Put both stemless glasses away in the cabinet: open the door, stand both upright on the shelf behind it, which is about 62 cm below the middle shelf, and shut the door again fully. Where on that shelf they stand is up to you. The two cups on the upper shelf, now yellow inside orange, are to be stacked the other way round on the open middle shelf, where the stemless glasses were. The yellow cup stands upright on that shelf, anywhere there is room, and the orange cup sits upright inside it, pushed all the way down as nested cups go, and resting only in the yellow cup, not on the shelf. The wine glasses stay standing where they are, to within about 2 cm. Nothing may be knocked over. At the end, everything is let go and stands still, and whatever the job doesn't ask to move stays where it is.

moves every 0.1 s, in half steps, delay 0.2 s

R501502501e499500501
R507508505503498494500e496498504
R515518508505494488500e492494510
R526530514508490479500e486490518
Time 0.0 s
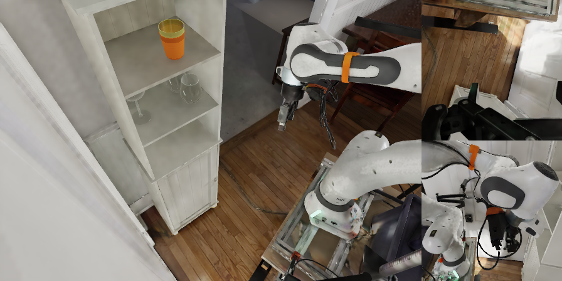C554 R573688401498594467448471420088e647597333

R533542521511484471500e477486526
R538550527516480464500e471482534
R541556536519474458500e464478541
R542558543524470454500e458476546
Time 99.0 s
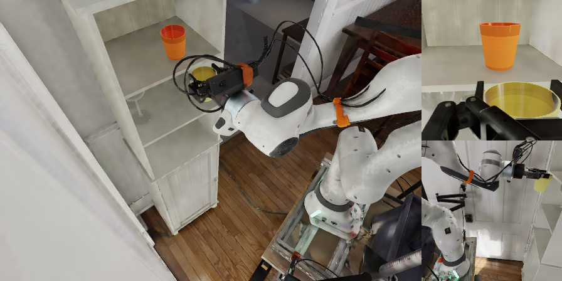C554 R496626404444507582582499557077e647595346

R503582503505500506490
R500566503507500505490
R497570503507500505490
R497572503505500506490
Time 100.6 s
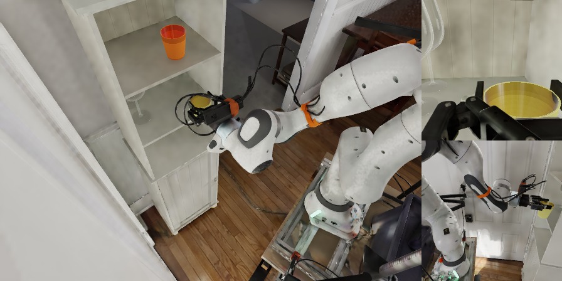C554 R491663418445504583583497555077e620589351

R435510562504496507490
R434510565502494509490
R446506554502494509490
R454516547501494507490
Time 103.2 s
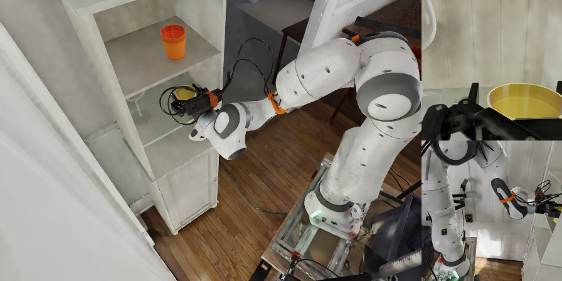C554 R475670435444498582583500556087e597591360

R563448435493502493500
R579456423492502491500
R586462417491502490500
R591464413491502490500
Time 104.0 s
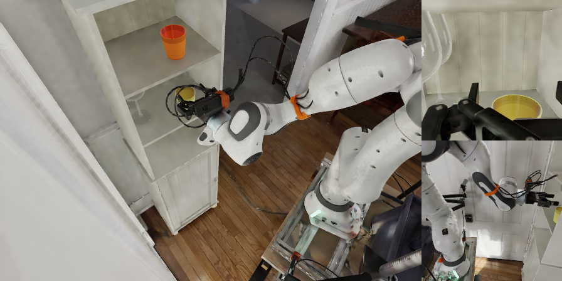C554 R484657420442501582582500558087e617589352

R559370428
R544354447499500499500
R532350463500500500500
R516350472500500500500
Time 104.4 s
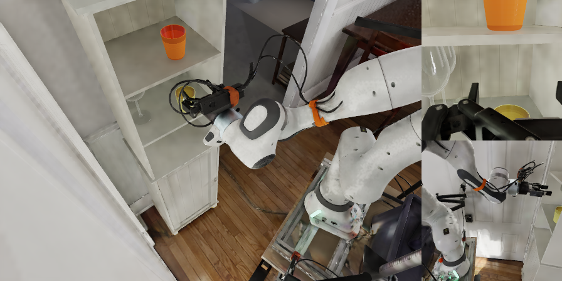C554 R490642410444501583583500556087e632590347

R504352478500500500500
R489378494499500499500e517506495
R478400512e496498501
R475444526496500496500
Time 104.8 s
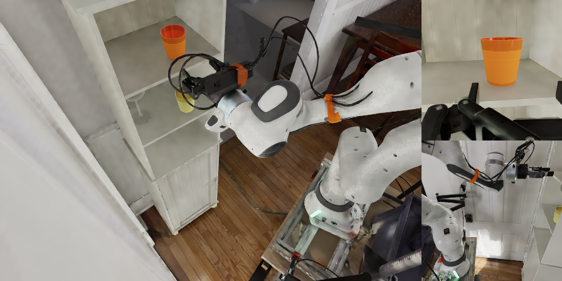C554 R492618407445496584584500555087e641593345

R473478535495500494500
R471502537493500493500
R469512531492500491500
R472510525493498493500
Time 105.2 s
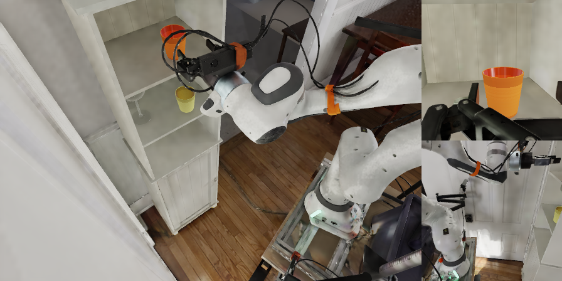C554 R489607410446494584584501554087e640592345

R475504520496496493500
R478502517497496494500
R479500516497496494500
R479500516497496494500
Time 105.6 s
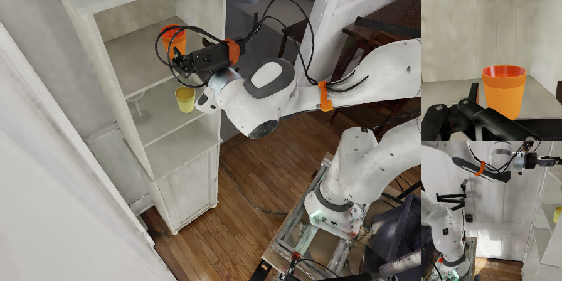C554 R487608414447496585585501553087e636591346

R481500512497496494500
R484500509499496496500
R487500504499494496500
R490500501499494496500
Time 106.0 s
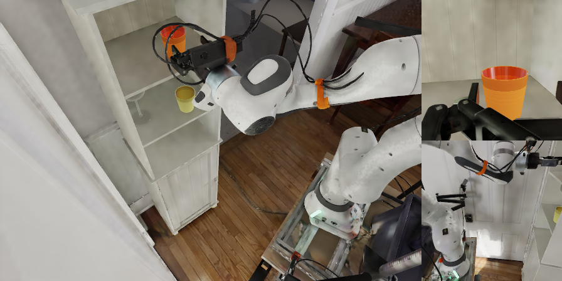C554 R485608416448497585585501552087e635591346

R493500501499494496500
R493498501499496496500
R493498501
R494498500
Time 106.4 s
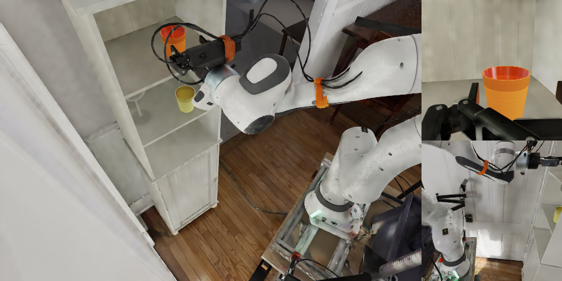C554 R485608417447497585585501553087e634591347

R496500498
R497502497
R497502497
hold
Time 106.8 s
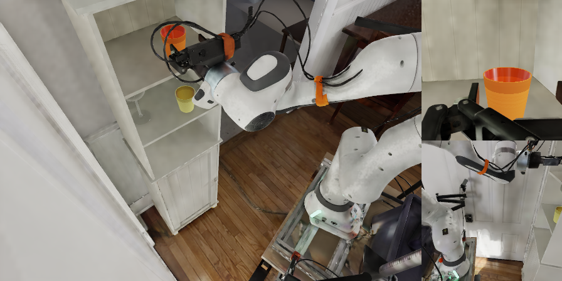C554 R484608417446498584584500554087e634591347

hold
hold
hold
hold
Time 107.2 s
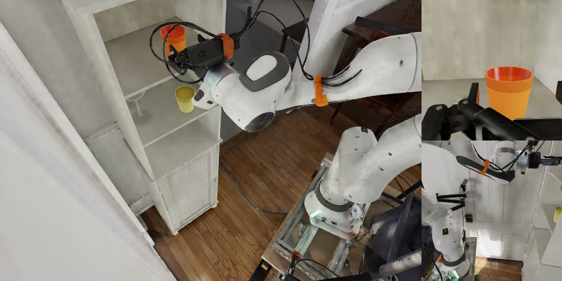C554 R484608417445498584584499555087e634590347

hold
R491504519
R478506539
R468506554
R459506562
R464504546
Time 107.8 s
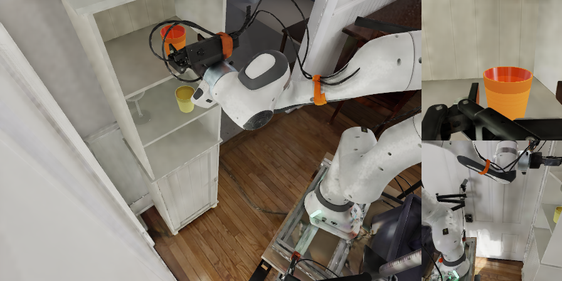C554 R483608419446498584584499554087e632590348

R464502541
R469498534
R473496530500496506500
R480496526500496506500
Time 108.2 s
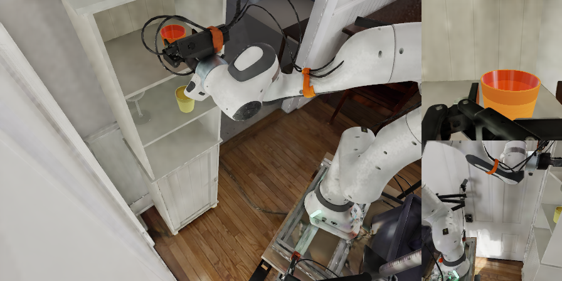C554 R478609427447499585585497553087e626589351

R483498523500496506500
R486498521498496507500
R485498519498496507500
R485498519498496507500
